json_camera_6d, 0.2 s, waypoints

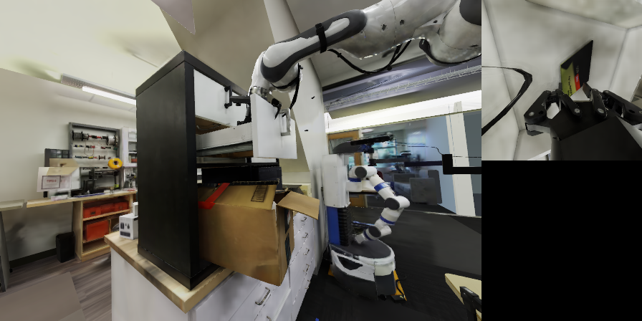R 27 -55 614, -23 96 15, -79 -27 56, 56. Camera 370, -5 -100 5
{"arm": {"position": [0.027, -0.055, 0.614], "rotation": [-0.576, -0.006, -0.818, -0.785, -0.274, 0.555], "gripper": 0.056}}

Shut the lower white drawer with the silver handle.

{"arm": {"position": [0.027, -0.130, 0.611], "rotation": [-0.576, -0.008, -0.817, -0.768, -0.336, 0.545], "gripper": 0.056}}
